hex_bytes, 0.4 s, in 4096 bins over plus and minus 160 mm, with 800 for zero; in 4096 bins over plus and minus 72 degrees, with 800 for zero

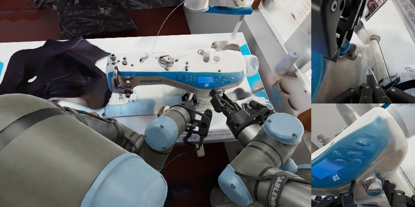R 244 635 370, -29 31 91, 83 55 8, 53. L 173 681 353, 49 64 59, -12 72 -68, 0. Camera 764, 3 89 46, 100 -4 0

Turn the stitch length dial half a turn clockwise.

7FF8018047FA8098036B57ED81A8117F97FD7FEFF7
